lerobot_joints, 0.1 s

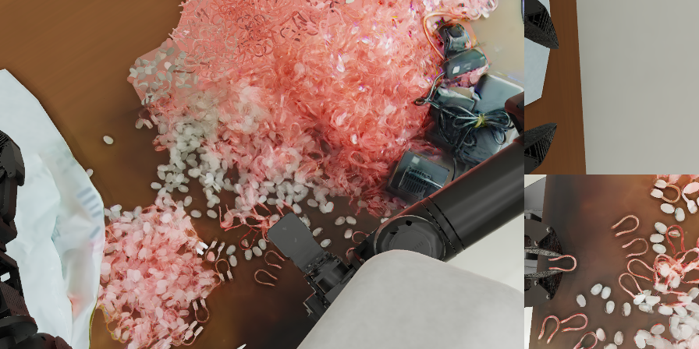R joints -34 -43 94 -121 -115 9 -77, 144 -77 21, 0 0 -100, 11 -99 0, 18. L joints -2 9 1 -119 10 43 -5, 590 218 268, 94 -16 -29, -16 -99 2, 92. Camera 186 20 1069, 17 -12 -98, -57 -82 0
{"right_j1.pos": -34.5, "right_j2.pos": -42.7, "right_j3.pos": 93.6, "right_j4.pos": -121.2, "right_j5.pos": -114.9, "right_j6.pos": 8.7, "right_j7.pos": -76.9, "right_grip.pos": 19, "left_j1.pos": -1.8, "left_j2.pos": 8.9, "left_j3.pos": 1.4, "left_j4.pos": -119.1, "left_j5.pos": 10.0, "left_j6.pos": 43.1, "left_j7.pos": -5.4, "left_grip.pos": 100}

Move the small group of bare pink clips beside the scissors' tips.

{"right_j1.pos": -34.2, "right_j2.pos": -42.6, "right_j3.pos": 93.6, "right_j4.pos": -120.2, "right_j5.pos": -114.4, "right_j6.pos": 8.7, "right_j7.pos": -76.2, "right_grip.pos": 14, "left_j1.pos": -1.8, "left_j2.pos": 8.9, "left_j3.pos": 1.4, "left_j4.pos": -119.1, "left_j5.pos": 10.0, "left_j6.pos": 43.1, "left_j7.pos": -5.4, "left_grip.pos": 100}
